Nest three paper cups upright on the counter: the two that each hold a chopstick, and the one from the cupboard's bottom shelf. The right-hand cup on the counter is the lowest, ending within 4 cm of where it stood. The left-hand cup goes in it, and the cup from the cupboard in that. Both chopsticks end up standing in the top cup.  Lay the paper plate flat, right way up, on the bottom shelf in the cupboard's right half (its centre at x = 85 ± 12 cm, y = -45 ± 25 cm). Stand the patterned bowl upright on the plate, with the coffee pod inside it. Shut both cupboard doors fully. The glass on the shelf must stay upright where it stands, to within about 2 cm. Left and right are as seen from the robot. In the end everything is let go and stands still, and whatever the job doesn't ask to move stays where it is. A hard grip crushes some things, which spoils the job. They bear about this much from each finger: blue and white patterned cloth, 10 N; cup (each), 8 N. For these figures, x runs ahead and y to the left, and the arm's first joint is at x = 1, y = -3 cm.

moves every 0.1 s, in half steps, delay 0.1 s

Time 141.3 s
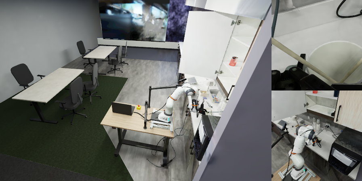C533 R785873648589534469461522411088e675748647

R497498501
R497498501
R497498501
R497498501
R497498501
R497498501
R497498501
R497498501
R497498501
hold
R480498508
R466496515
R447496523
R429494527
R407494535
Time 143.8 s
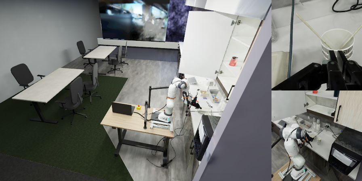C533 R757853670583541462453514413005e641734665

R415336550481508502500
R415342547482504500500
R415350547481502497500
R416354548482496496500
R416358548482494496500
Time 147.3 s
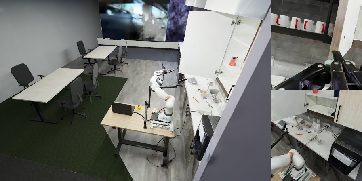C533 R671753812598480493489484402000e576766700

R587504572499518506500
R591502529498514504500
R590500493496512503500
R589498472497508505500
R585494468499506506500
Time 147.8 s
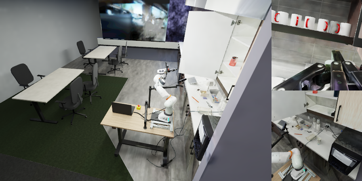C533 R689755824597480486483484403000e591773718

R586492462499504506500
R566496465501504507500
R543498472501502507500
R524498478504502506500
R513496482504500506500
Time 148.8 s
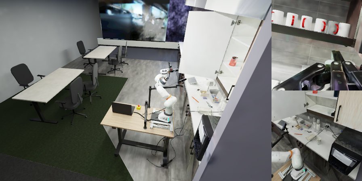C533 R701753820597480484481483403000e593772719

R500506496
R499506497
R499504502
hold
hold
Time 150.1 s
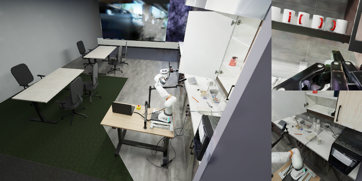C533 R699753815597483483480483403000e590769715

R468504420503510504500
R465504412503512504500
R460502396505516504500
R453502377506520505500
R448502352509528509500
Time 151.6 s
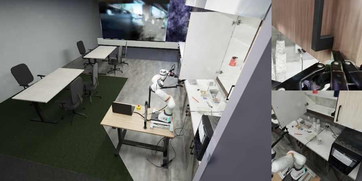C533 R680753740580505440440494420000e573754675

R501500316509526495500e470510401
R506494314507522490500e464522400
R509486313504520487500
R518476313502518483500
R526472315501514480500
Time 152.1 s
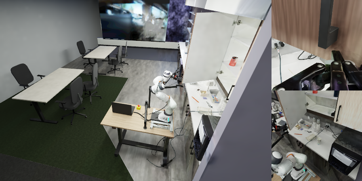C533 R685757709570514430430497429000e572752658

R539470319500512478500
R548470323498510477500
R560468331498510477500
R568468337497510479500
R581468348499510479500
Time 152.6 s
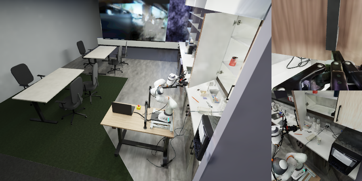C533 R698758677565514425424503435000e568757647

R588466356499510479500
R599462366498510481500
R605460371496512480500
R619458384496512480500
R631460397495512482500
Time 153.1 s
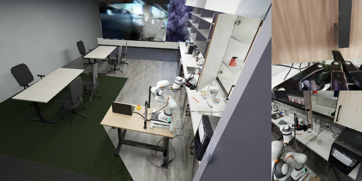C533 R717759652563513424422510438000e570755648

R649460410496512485500
R663456422498512486500
R677452433498510486500
R689448441498510486500
R695448453498508486500
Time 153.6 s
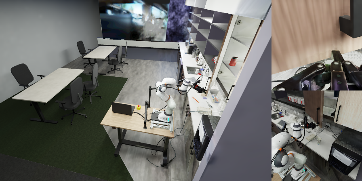C533 R740760635560512421420517442000e586743657

R697448461498508486500
R682446473498506486500
R668446480496504485500
R642444487496502485500
R618442491494502486500
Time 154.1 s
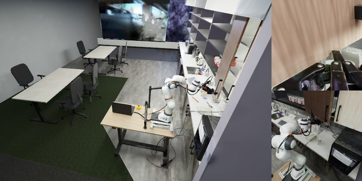C533 R769761629557513419419521446000e615732660

R598440495494502486500
R585438495494502486500
R562438497494502486500
R542438496491502487500
R527438495490502488500
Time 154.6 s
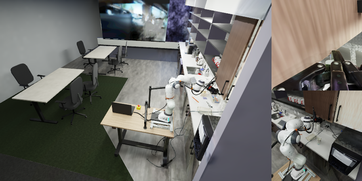C533 R783761629557514419419524447000e630731660

R519440494490502488500
R514440494490502488500
R514440494490502488500
R512448495492502489500
R508464497495502493500
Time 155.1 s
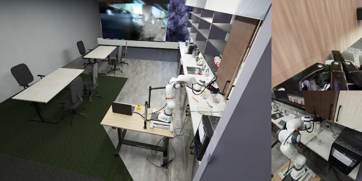C533 R785757628558510419420525446000e631731660

R505484498
hold
R502506501
R499506502
R499504502
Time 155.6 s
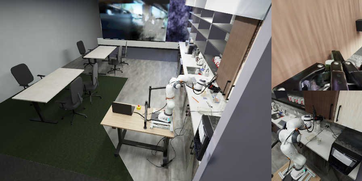C533 R786753628557507418420526446000e632731660

hold
R503502499
R510502498
R512502497
R518502495
R522502495
R521502494
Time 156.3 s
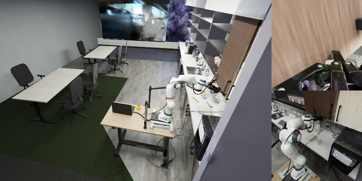C533 R787754628557507418420526446000e633731660

R522500495
R522500495
R521500494
R522500495
R528500493
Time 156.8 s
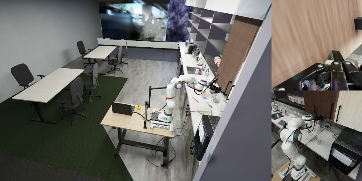C533 R789754627557507418420526447000e636732660

R500500500
R500500500500500500500
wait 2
R478500505
R455500509
R442498514500500500540
R429498514500500500540
R413494513500500500540
R400492513502500501540
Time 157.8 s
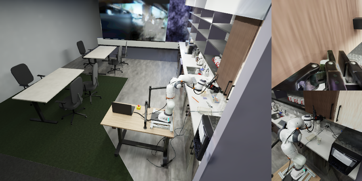C533 R787753629557506418420526446019e634732660

R391492514502502501540
R384494514504502502540
R381498515505502503540
R381500515505502504528
R381500515505502504516
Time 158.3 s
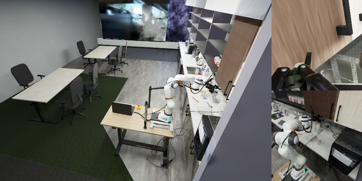C533 R776750632557504418421527446078e622731661

R381502515504502506500
R384502514503502508500
R387504514503502508500
R408508506503502508500
R428512501503500508500
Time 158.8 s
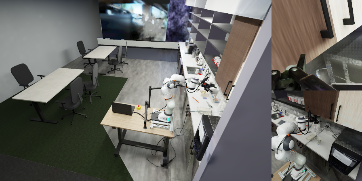C533 R763747635557504418421528446088e610733662

R448516497503500508500
R460520496504502511500
R463520498504500511500
R465518499505500509500
R468512498504500506500
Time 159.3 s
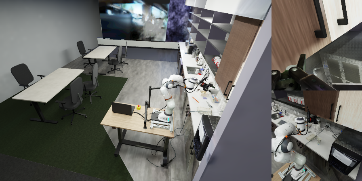C533 R759748635557505418420527446088e605734662

R474504498
R483500498
R494500499
hold
R509502500
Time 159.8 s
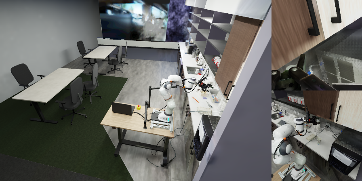C533 R754748635557507418419526447088e601735661

R509502500
R511502501
R510502503
R510502503
R510502503
R510500503
R509500500
R509500500
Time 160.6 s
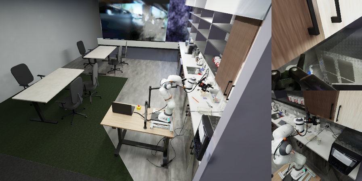C533 R754749635557507418420526447088e601735661

R507500499
R507498499
R506496501
R504494500
R503494499
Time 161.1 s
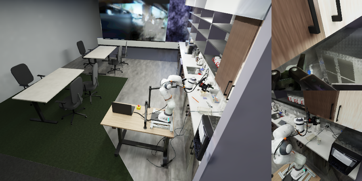C533 R755749635557508418420526446088e601735661

R501496498
hold
hold
hold
hold
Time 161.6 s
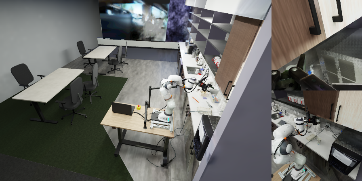C533 R755749635557508418420526447088e602735661

hold
hold
hold
hold
hold
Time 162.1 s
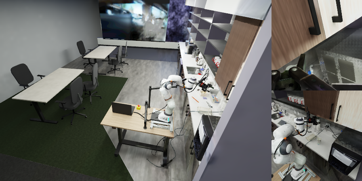C533 R755749635557508418420526447088e602735661

hold
hold
hold
hold
hold
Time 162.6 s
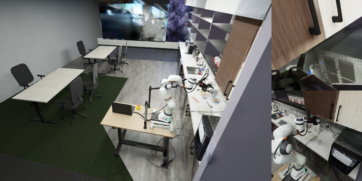C533 R755749635557508418420526447088e602735661

done
